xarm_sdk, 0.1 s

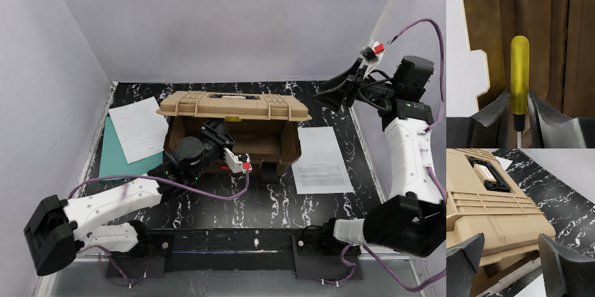R 353 -246 355, 54 83 -12, 82 -55 -13, 61. L 297 34 291, 79 -61 -7, -5 6 -100, 18. Camera -121 24 846, 51 1 -86, -1 -100 -2
right.set_servo_cartesian([352.7, -246.5, 354.7, -131.8, -79.7, 8.5])
right.set_gripper_position(565)
left.set_servo_cartesian([297.3, 34.1, 291.3, -94.3, 0.8, -127.8])
left.set_gripper_position(166)

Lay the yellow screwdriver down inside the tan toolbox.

right.set_servo_cartesian([384.2, -262.9, 372.5, -145.7, -86.1, 19.4])
right.set_gripper_position(558)
left.set_servo_cartesian([331.3, 41.6, 328.6, -92.0, 0.3, -126.0])
left.set_gripper_position(0)
